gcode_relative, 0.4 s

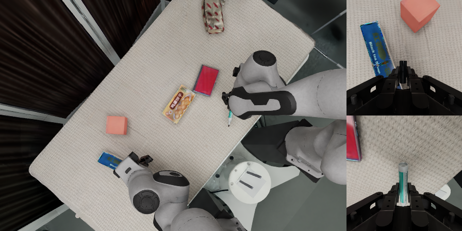R 312 -161 63, -15 30 -94, -85 -52 -3, 15. L 441 260 106, 32 -4 -95, -3 -100 3, 13. Camera 385 109 1190, 7 -7 -99, -74 -68 0

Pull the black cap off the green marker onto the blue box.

T1 G91 G1 X-0.5 Y-0.1 Z-13.1 A0.0 B-0.3 C0.1 S0.3
T2 G91 G1 X5.7 Y21.5 Z-9.5 A0.1 B0.3 C8.9 S0.3
